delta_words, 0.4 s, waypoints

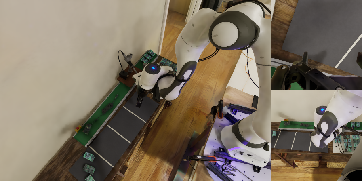R 18 917 473, -18 98 2, -20 -2 -98, 88. Camera 993, 0 86 51, 100 0 0

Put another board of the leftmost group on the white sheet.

R left 91 near 139 tipaway 1 ccw 32 tipright 1
